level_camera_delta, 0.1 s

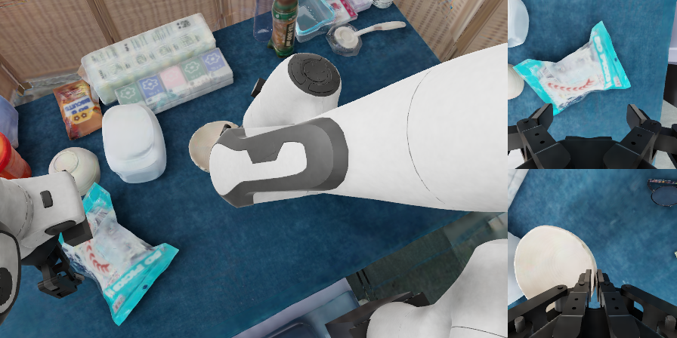R -21 713 321, -29 95 9, 90 30 -33, 6. L -286 610 112, 0 100 0, 43 -1 -90, 85. Camera 836, 0 92 38, 100 0 0

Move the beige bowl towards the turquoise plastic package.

R493517468502500502494 L500500500
